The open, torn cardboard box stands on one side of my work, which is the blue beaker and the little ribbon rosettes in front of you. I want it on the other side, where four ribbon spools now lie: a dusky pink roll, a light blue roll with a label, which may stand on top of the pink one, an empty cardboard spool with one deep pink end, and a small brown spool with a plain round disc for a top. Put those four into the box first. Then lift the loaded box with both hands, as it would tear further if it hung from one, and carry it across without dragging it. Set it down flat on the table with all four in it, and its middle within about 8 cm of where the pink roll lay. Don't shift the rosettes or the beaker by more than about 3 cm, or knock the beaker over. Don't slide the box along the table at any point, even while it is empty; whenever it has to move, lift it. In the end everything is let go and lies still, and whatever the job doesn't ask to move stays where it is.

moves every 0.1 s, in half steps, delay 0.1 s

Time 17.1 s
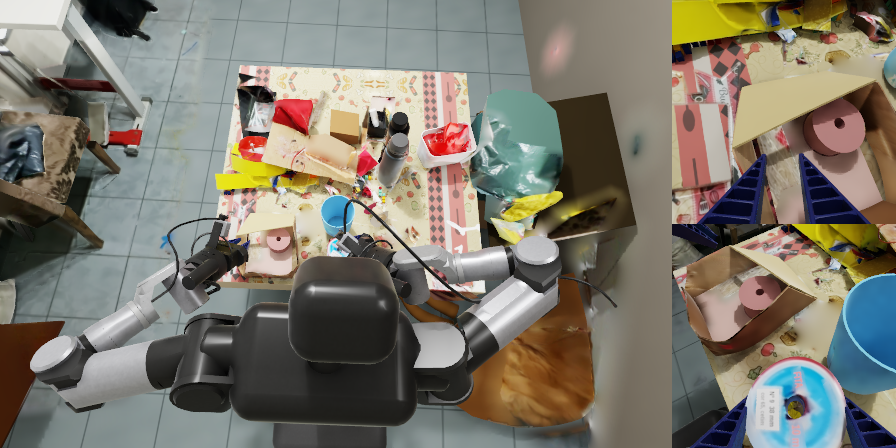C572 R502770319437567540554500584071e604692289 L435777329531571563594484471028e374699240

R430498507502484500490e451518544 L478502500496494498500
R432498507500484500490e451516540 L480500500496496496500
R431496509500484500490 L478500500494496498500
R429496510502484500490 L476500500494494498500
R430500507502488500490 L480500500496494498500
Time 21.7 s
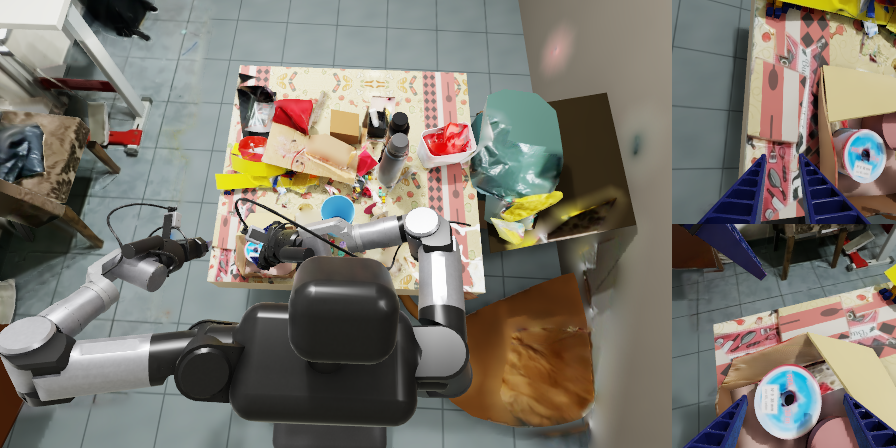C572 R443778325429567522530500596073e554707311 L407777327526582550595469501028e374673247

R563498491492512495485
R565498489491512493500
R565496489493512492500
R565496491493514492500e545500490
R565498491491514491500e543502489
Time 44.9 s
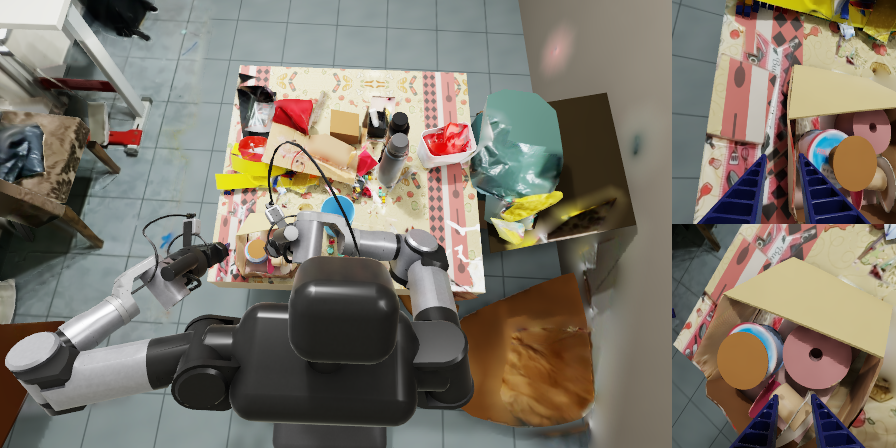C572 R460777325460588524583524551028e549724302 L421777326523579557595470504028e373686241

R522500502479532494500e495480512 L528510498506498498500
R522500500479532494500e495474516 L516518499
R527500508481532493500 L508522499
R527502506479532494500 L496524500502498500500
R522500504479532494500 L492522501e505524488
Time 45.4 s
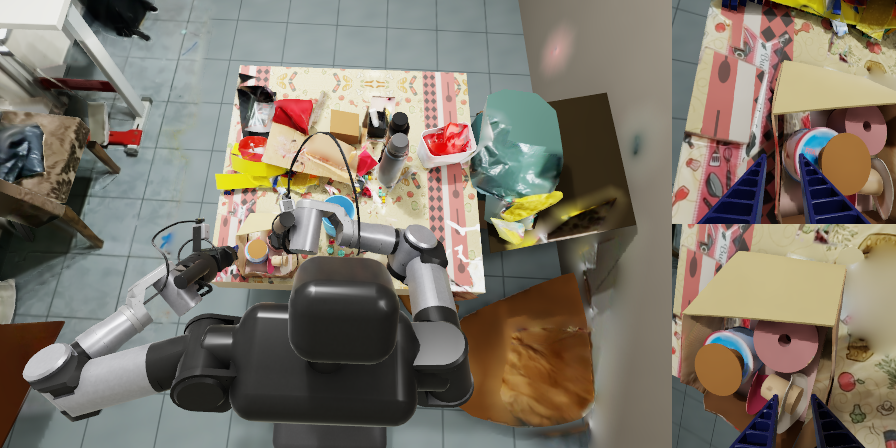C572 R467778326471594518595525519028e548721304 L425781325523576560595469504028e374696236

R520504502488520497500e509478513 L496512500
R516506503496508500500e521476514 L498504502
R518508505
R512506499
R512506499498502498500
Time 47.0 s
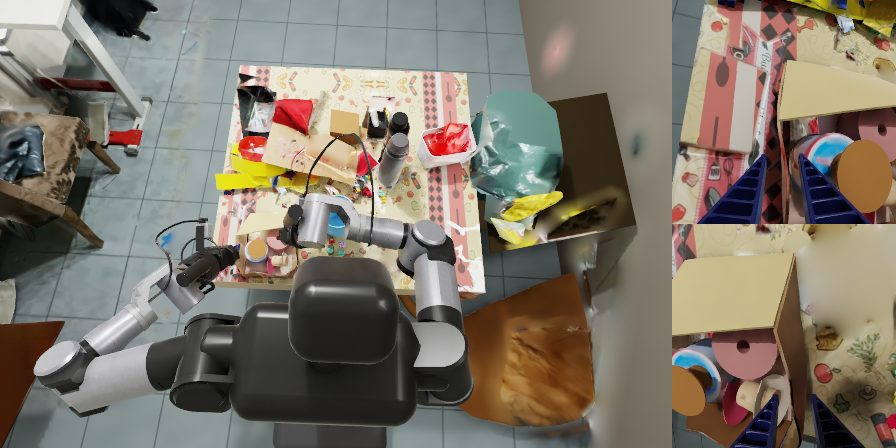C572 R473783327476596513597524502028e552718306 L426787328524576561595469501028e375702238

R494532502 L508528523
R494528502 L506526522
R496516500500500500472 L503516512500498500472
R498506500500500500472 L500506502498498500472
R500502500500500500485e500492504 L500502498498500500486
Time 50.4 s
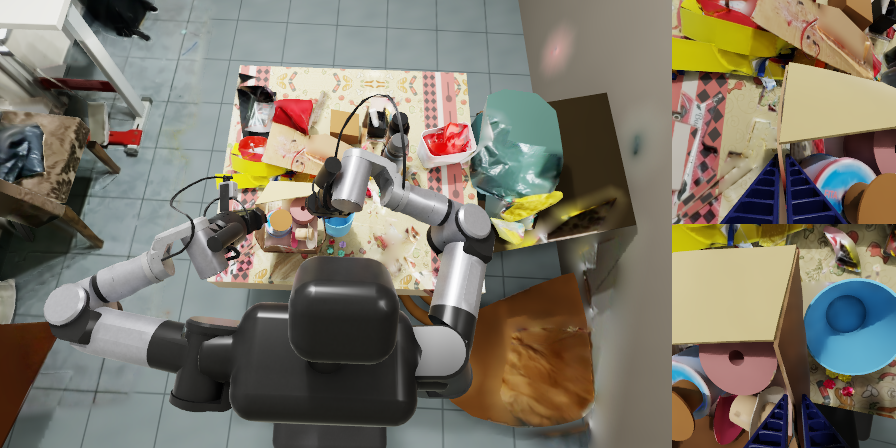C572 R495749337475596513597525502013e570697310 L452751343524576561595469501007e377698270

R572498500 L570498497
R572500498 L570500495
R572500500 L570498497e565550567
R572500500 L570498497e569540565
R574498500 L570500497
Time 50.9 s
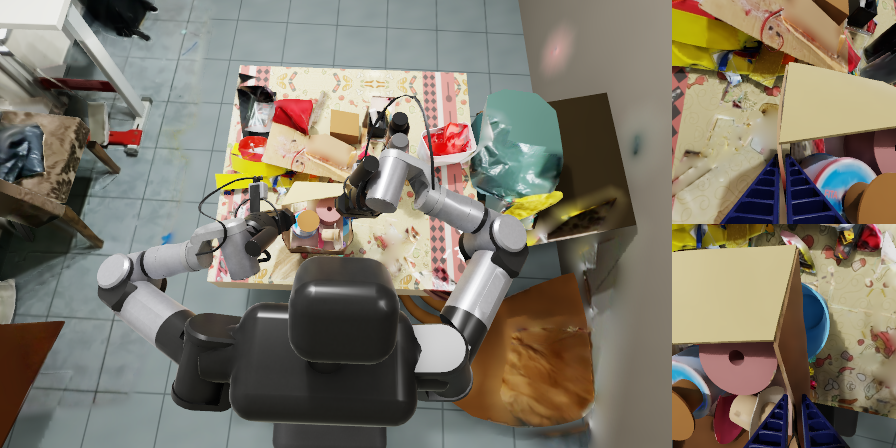C572 R514749336475596513597525502013e586694304 L470751342524576561595469501007e391712288

R572498500e555482464 L570500497
R572500500e553480462 L570500497
R572500498 L570500497e568490555
R572500498 L568500497e566480551
R572498500 L568498499
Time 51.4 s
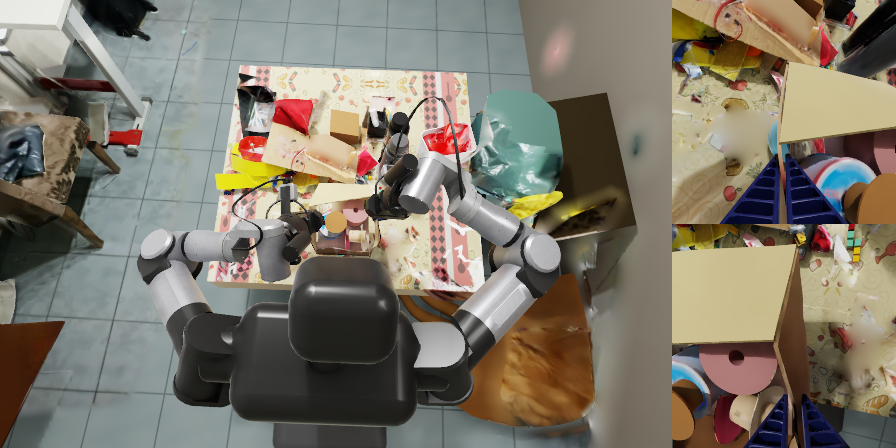C572 R532749335475596513597525502013e600691294 L488751341524576561595468501007e409716302

R572498500 L568500497
R572498500 L568500497
R572498500 L568500497e567468535
R572498502 L568500497e565458533
R570498503 L568500499
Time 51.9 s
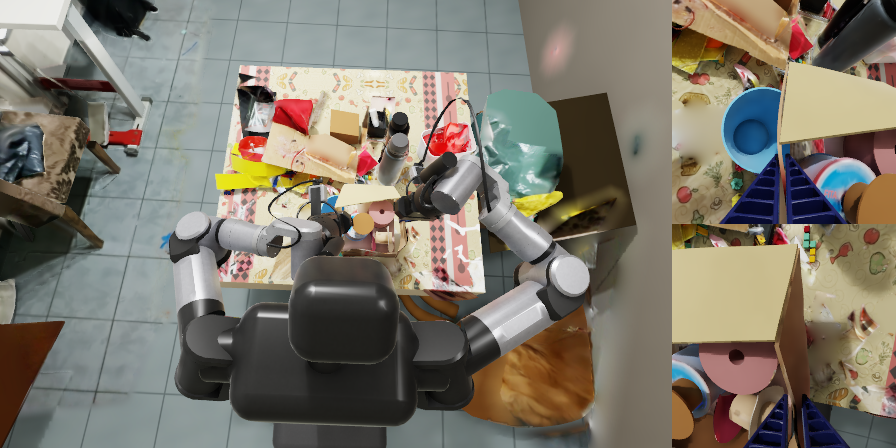C572 R550749334475596512597525503013e609688282 L506751340525576561595468501007e428713311

R572506500 L568508495
R570510499 L566512495
R566520495 L562524491e559478509
R562530493 L557532488e555476508
R549542490e513508467 L545546484
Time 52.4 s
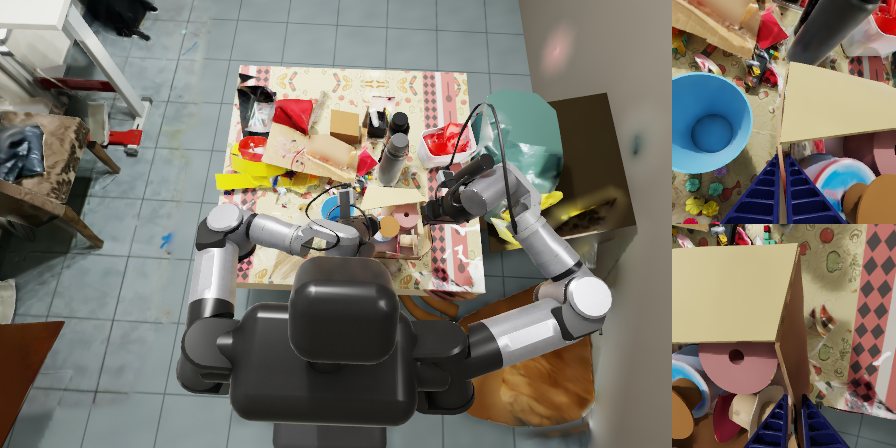C572 R567752332475596512597525503013e615684272 L524754339524576561595468501007e444710313

R543552487e512512469 L539554481
R529560484 L524564478
R519562482 L514566477e517512493
R511564481 L506570475e511512493
R505564484 L500568478
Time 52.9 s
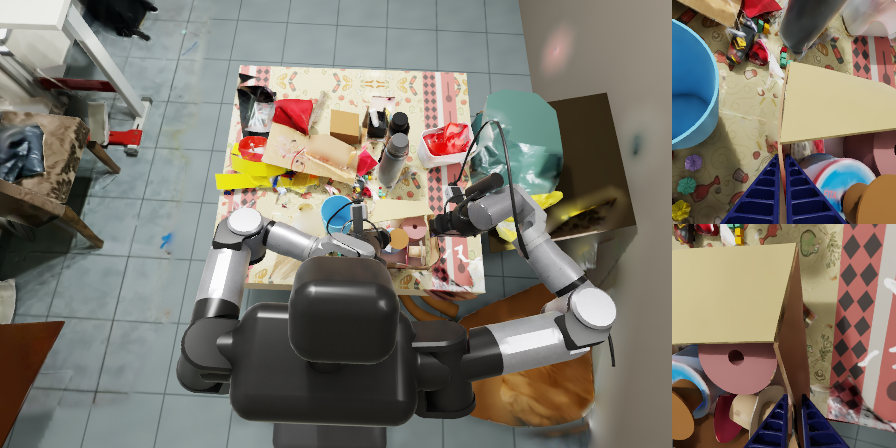C572 R575767328475596513597525502013e618687265 L531769334524575561595468501007e451714312

R503566482 L498570476
R502568480 L498572474
R503562482 L498566476
R501556486 L496560478
R502544494 L497548488
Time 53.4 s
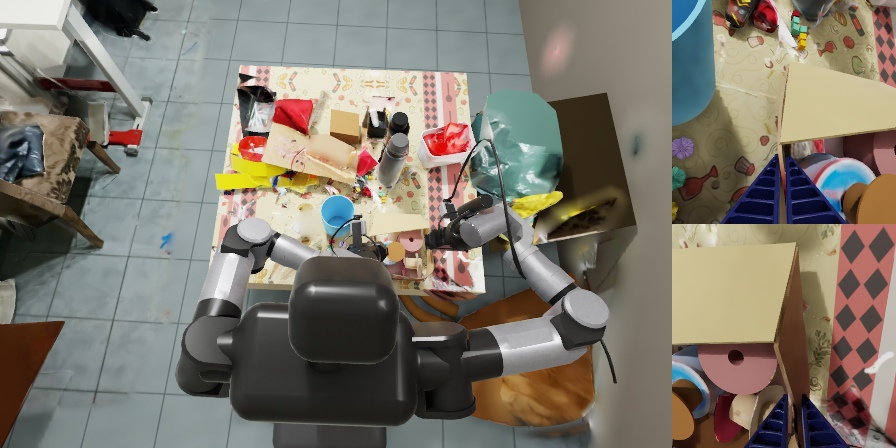C572 R575783323475596513597525502013e618692263 L531785329524575561595469501007e452720308

R502536500 L498542494
R502520506 L498524498
R502508504e498514498 L498512496
R504504502500502498514 L500504496498500502517
R506502502500502498514 L500502494500500500517
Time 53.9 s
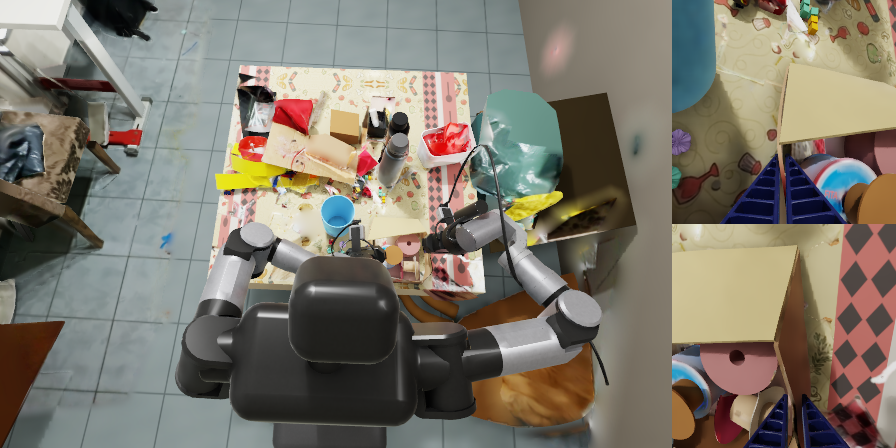C572 R575789322475596513597525502014e618697263 L531792329524576561595469501008e452723306

R504498500500500500510 L500498498500500500512
R500494500 L500494498
R502476498 L494476496
R502458498 L489460493
R506436496 L485438485
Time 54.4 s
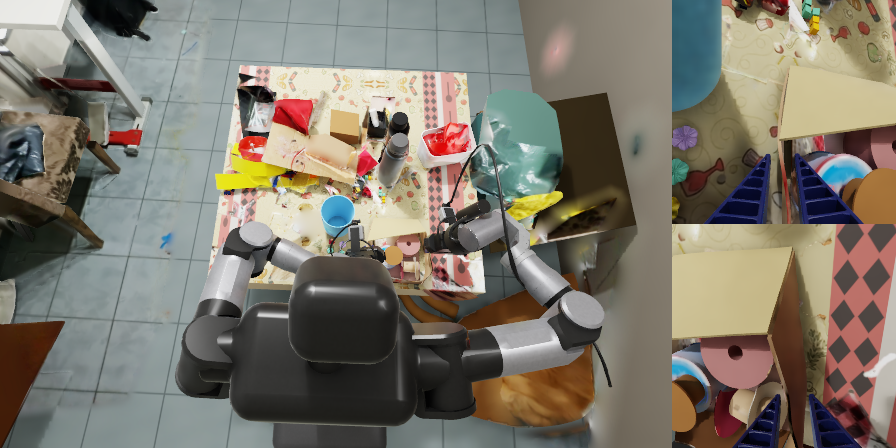C572 R576786322476596513597524502025e618694262 L530789328523576561595470501022e452722307

R505422492 L481424481
R504450496 L491450489
R498484500 L502482498
R496500498
R496498500
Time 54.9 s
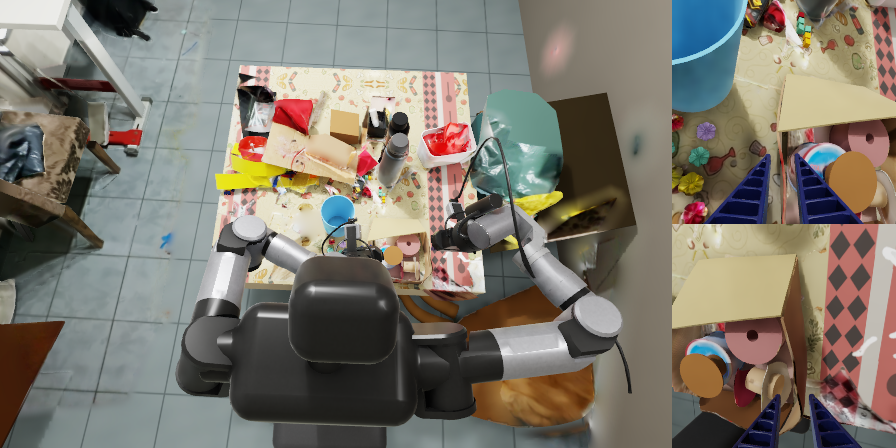C572 R578775321476596513597524502025e619686259 L527779325524576561595469501022e450719309

R496498500
R496498500
hold
hold
hold
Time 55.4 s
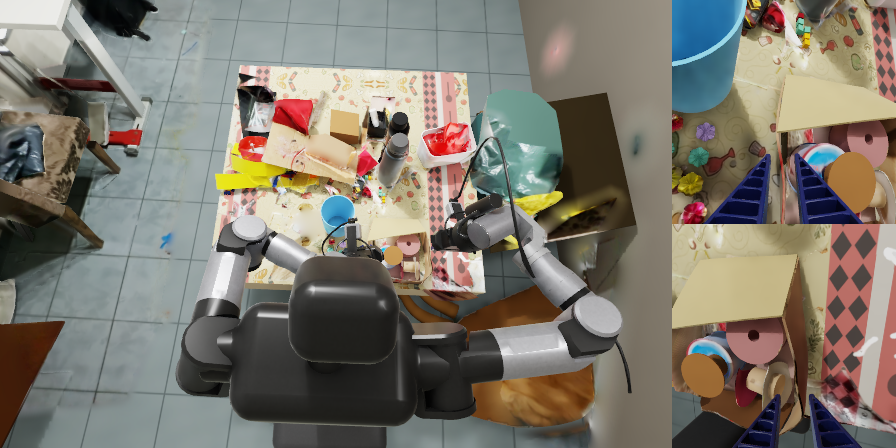C572 R577775321476596513597524502025e619686260 L527778325524576561595469501022e450719309

hold
hold
hold
hold
hold
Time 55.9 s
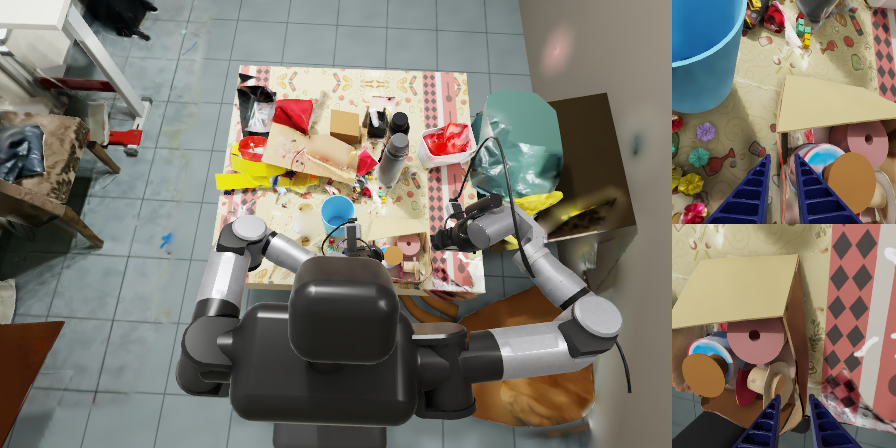C572 R577775321476596513597524502025e619686260 L527778325524576561595469501022e450719309

hold
hold
hold
hold
hold
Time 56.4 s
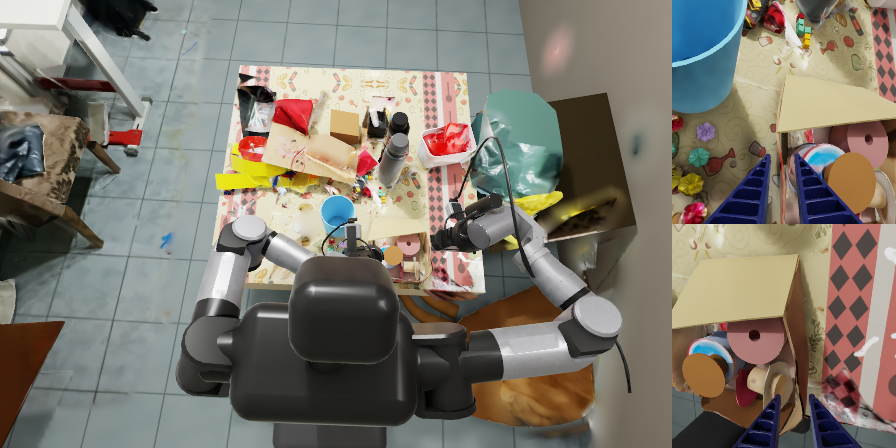C572 R577775321476596513597524502025e619686260 L527778325524576561595469501022e450719309

done
